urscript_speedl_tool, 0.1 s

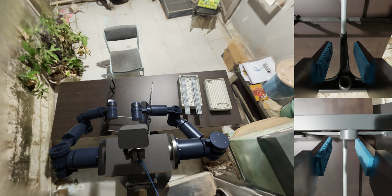R -2 1137 276, 25 97 -2, -8 0 -100, 31. L -350 1136 300, -37 93 2, -8 -1 -100, 28. Camera 1277, -1 93 37, 100 1 0

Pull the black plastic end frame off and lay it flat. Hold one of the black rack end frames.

speedl(in_tool([0.004, 0.004, 0.016, 0.00, 0.08, 0.01]), a=5) # right
rq_move(178) # right
speedl(in_tool([0.006, -0.001, 0.024, 0.00, -0.03, -0.01]), a=5) # left
rq_move(183) # left
